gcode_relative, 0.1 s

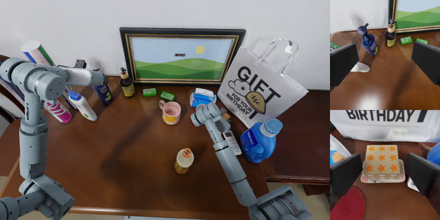R 681 -301 78, 44 -60 -67, -81 -59 0, 72. L 695 275 336, 66 -5 -75, -8 -100 0, 88. Base. Head 0 57. Camera 262 0 785, 54 0 -84, 1 -100 1

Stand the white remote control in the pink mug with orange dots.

T1 G91 G1 X-6.8 Y8.2 Z17.2 A0.0 B0.0 C0.0 S72.2
